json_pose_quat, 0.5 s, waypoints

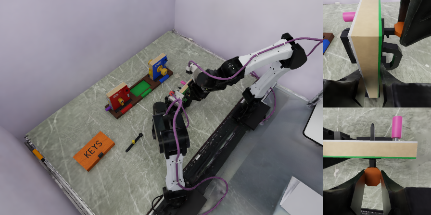R 226 -84 154, 70 10 -70, 11 -99 -3, 28. L 268 -52 100, 8 -99 -6, -99 -8 -7, 20. Camera -47 446 939, 36 -41 -84, -75 -67 0
{"right": {"position": [0.226, -0.084, 0.154], "rotation": [0.036, -0.922, -0.043, -0.383], "gripper": 0.028}, "left": {"position": [0.268, -0.052, 0.100], "rotation": [0.446, 0.517, -0.511, 0.522], "gripper": 0.020}}

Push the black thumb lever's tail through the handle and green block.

{"right": {"position": [0.230, -0.084, 0.155], "rotation": [0.035, -0.922, -0.045, -0.383], "gripper": 0.022}, "left": {"gripper": 0.000}}
